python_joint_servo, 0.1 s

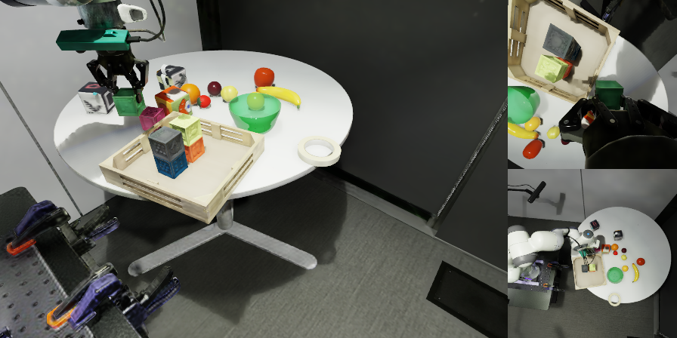R joints 10 19 16 -128 -9 144 -5, 486 240 146, -2 -1 -100, -64 77 0, 48. Camera 190 -440 483, 57 50 -65, 65 -76 -1
arm.servo_j([0.177, 0.328, 0.276, -2.229, -0.165, 2.518, -0.095])
arm.gripper.move(0.048)

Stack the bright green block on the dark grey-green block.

arm.servo_j([0.133, 0.202, 0.263, -2.342, -0.102, 2.542, -0.074])
arm.gripper.move(0.009)
